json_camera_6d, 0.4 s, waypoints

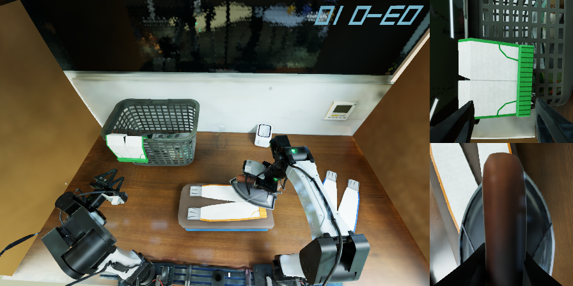R 164 159 711, -33 50 80, 29 -76 59, 29. L -406 135 762, 40 -68 61, 2 67 74, 58. Camera 862, -2 -65 -76
{"right": {"position": [0.164, 0.159, 0.711], "rotation": [-0.898, -0.427, -0.108, 0.289, -0.756, 0.588], "gripper": 0.029}, "left": {"position": [-0.406, 0.135, 0.762], "rotation": [0.914, 0.284, -0.289, 0.024, 0.674, 0.739], "gripper": 0.058}}

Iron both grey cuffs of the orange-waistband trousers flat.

{"right": {"position": [0.102, 0.203, 0.700], "rotation": [-0.919, -0.291, -0.265, 0.045, -0.747, 0.664], "gripper": 0.000}, "left": {"position": [-0.406, 0.136, 0.762], "rotation": [0.914, 0.284, -0.290, 0.025, 0.674, 0.739], "gripper": 0.058}}
